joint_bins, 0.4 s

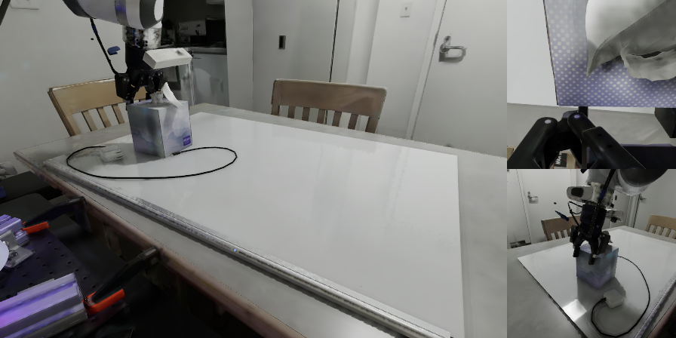R joints -31 34 56 -130 -24 152 -60, 473 295 116, -4 28 -96, -99 -16 -1, 66. Camera 35 -431 302, 72 54 -44, 60 -80 -1

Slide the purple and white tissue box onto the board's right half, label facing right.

104 126 133 123 131 124 108 191
